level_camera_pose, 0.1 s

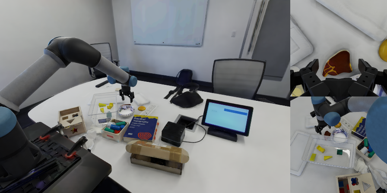R -178 603 1077, -1 100 0, 86 1 -51, 80. Camera 656, -2 47 88, 100 3 0
R456651519499600500586501449080

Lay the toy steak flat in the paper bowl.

R456651519499600500586501449081
